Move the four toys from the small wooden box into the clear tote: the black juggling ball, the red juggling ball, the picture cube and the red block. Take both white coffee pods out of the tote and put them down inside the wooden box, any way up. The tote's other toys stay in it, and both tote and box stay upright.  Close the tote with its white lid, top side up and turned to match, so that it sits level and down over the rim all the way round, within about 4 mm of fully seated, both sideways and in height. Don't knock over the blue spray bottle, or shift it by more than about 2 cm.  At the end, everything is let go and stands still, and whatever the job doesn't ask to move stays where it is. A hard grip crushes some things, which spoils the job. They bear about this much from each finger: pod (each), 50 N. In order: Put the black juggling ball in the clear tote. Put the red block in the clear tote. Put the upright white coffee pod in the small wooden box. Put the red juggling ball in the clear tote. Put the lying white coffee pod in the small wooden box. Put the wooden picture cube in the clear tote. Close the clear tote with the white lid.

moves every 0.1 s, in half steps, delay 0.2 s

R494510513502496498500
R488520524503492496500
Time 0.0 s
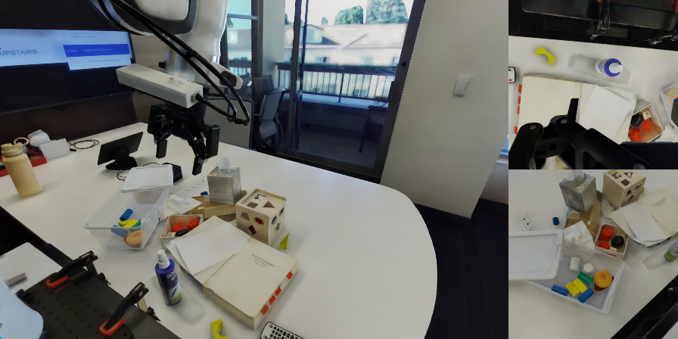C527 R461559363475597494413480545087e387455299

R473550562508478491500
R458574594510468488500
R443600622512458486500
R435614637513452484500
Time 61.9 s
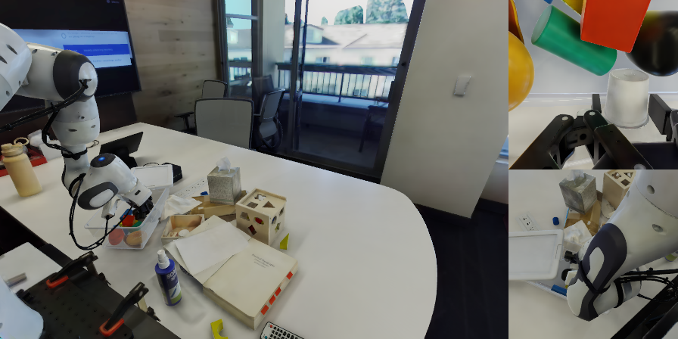C527 R395661462513591540480463591051e387514391

R493506503
R494504501
R494506501
R494506499
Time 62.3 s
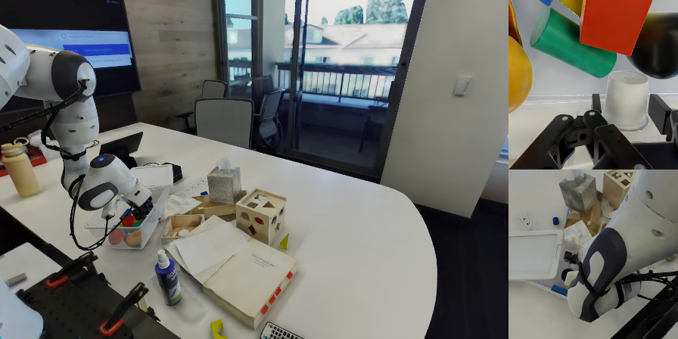C527 R395662462513591540480463591051e386514391

R496504497
hold
hold
hold
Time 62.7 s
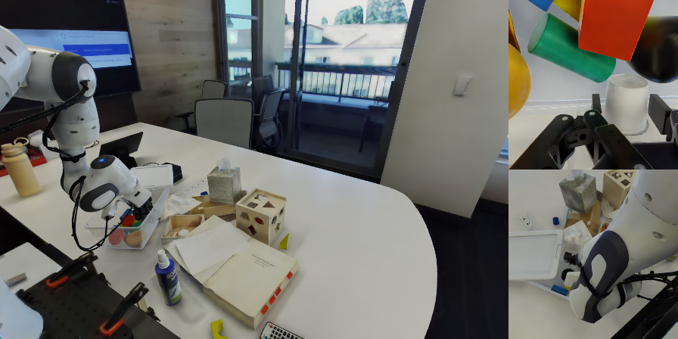C527 R394663462513591540481462591051e386515391

hold
R500498500500500500460
R500498500500500500460
R500498500500500500460
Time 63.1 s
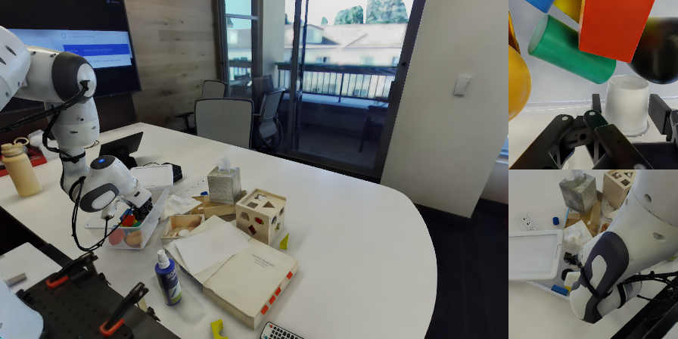C527 R394663462513591540481462591049e386515391

R500498498500500500460
R500498500500500500460
R500498500500500500460e488496498
R499484492e487480494
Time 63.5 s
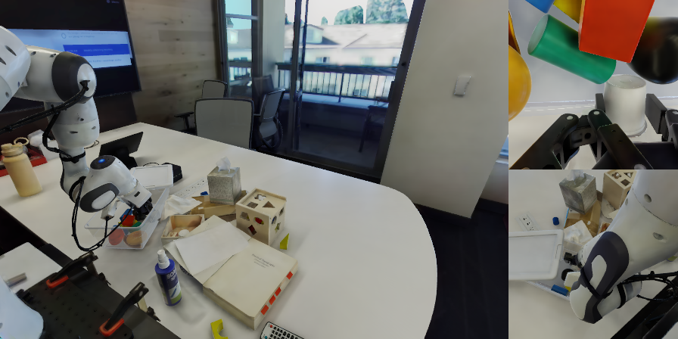C527 R394663462513591540481462591044e386515391

R497468483
R491440468
R487414459
R486388451
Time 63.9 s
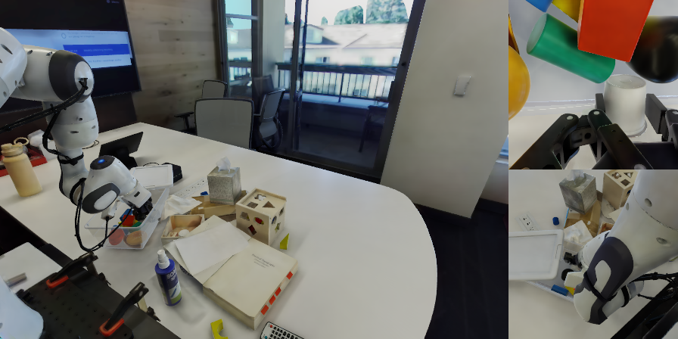C527 R394662462513590541481462590044e385514390

R484372440
R484352428
R484336416
R500344417494494499490
